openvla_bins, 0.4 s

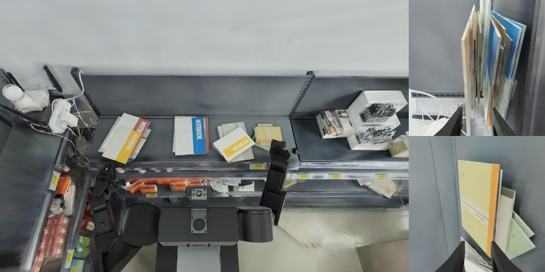R 382 38 1327, -3 -44 90, -2 90 44, 26. L -483 148 1261, 17 -84 51, -5 51 86, 29. Camera 1238, 3 -50 -87

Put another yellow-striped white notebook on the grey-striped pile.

128 128 128 128 128 128 67 135 114 134 127 128 128 77
